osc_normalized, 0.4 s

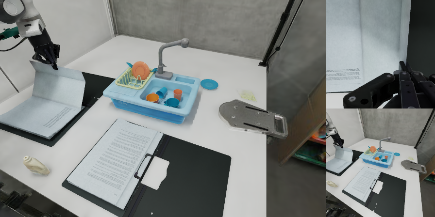R 669 354 168, 5 0 -100, 100 6 5, 2. Camera 223 -369 559, 67 29 -69, 39 -92 0

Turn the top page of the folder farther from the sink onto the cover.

[0.029, -0.014, -0.027, 0.001, 0.009, -0.006, 0.65]
